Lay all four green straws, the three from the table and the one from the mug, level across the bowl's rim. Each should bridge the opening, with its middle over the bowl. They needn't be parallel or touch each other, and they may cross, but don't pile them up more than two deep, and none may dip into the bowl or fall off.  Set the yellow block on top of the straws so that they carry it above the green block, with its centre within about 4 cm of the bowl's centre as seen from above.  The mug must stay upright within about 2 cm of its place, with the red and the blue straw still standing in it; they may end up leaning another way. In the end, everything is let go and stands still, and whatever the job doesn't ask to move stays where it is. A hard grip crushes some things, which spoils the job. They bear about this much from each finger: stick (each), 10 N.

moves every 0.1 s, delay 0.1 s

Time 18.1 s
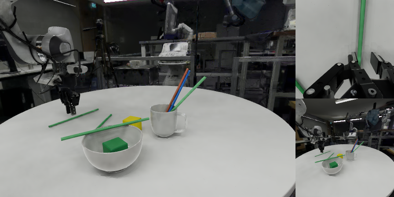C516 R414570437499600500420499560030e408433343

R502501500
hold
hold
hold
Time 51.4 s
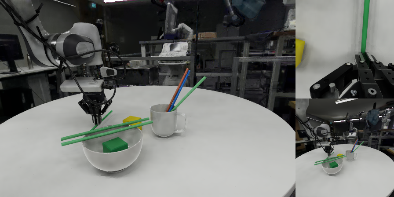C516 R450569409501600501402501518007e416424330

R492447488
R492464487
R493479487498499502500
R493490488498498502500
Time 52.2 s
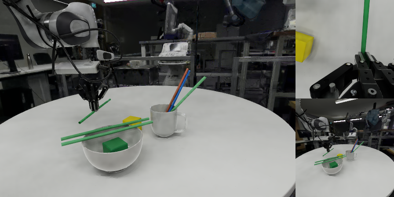C516 R449557408501600500402501519007e411419323

hold
R500496500
R500495500
R500495500
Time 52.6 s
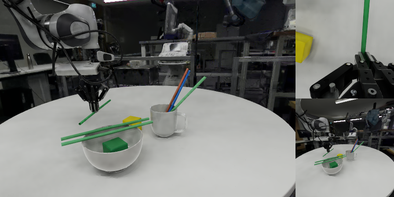C516 R449558408501600501402501519007e412419323

R500495500
R500495500
R500496500
R501497499
R501498498
R501499497
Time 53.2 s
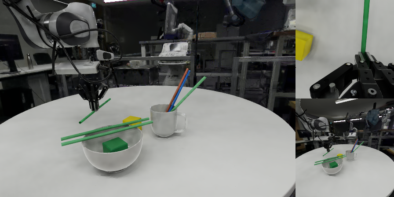C516 R449557409502600501402501519007e411419323

R500500497
R499500497
R499500498
R499500498
R499500497
R499500497
R499500498
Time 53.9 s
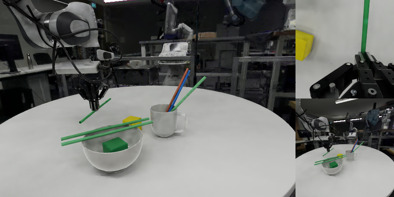C516 R449556409502600501402501519007e412419323

hold
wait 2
R504493487500501500500
R509486476500503500500
R516480457500512500500
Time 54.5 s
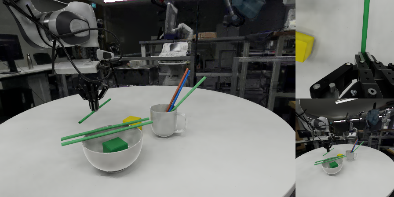C516 R450556407502600500402501520007e411418321

R521476443500520501500
R523476433500528501500
R522477430501532502500
R520481430502535502500
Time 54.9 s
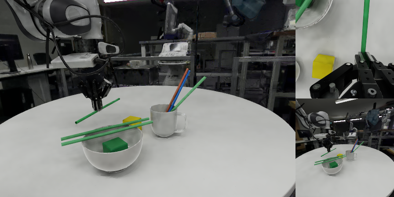C516 R458550391502600498408503539007e408413312

R519484432502536502500
R518488436503535502500
R518491440503534502500
R519495447503531502500
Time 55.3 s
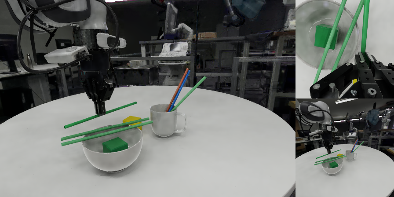C516 R466547369501600497427503569007e404409301

R520498454503528502500
R518503462503521502500
R517507467503516501500
R512514479504510501500
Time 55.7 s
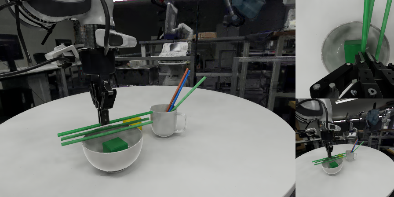C516 R472547352499600496448503585007e402408295

R509519490504506500500
R504519500504503500500
R502519505504501499500
R503514507503500499500
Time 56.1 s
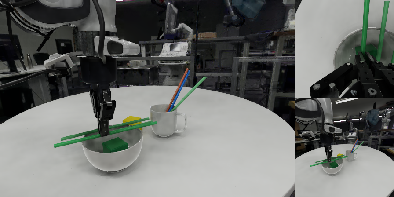C516 R473551346498600497453502588007e403408295

R505509508503500499500
R506505509503500499500
R507504510504500499500
R507504510504500499500
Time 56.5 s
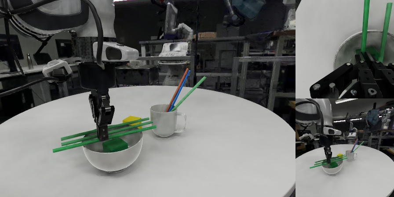C516 R472553346498600497453502588007e404409296

R506504510503500499500
R505504508
R504503505
R504501503
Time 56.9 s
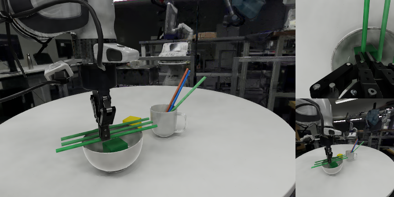C516 R473553348499600499454501589007e405409296

R504500502
R503499501
R502499501
hold
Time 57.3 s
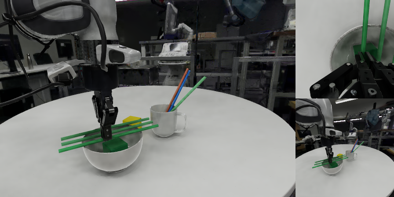C516 R474554348499600500453500588007e406409297

hold
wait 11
R499499499500500501507
R499499499500500500507
R500499500500500500505
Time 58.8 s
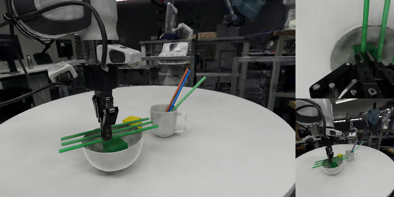C516 R474554348499600499453500588011e406409297

hold
R501489501
R503480502
R519471513502508497500
